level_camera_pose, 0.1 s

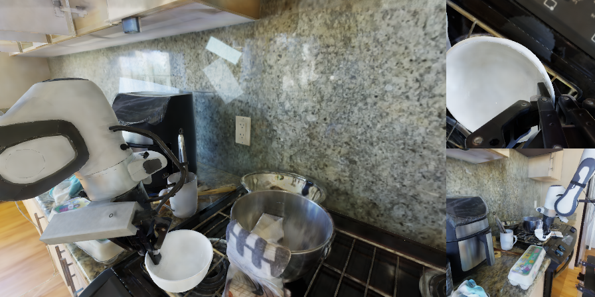R -139 346 333, 24 97 5, -96 24 13, 7. Camera 427, 0 33 94, 100 0 0
R465587333524597505404524513007

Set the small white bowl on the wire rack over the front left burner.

R471583335528596507404527509000
